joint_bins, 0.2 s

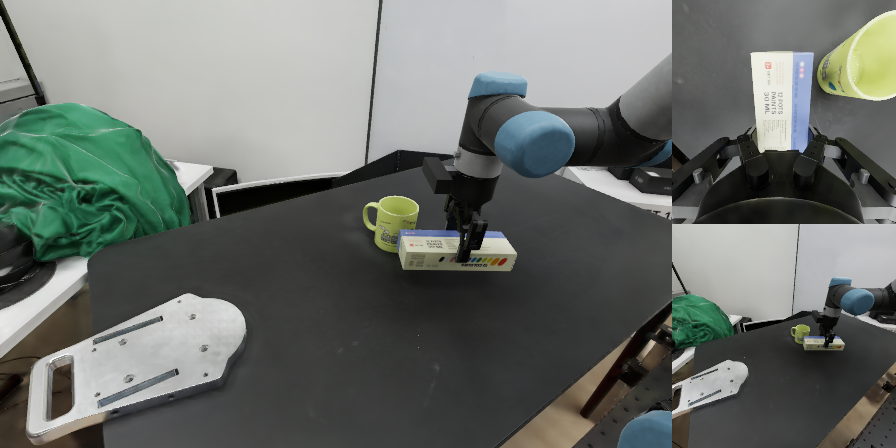R joints -210 -69 122 -144 -90 -89, 490 -125 77, 0 0 -100, 86 -51 1, 69. Camera 144 380 475, 70 -47 -54, -53 -85 4

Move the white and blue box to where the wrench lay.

167 132 131 122 128 117 207
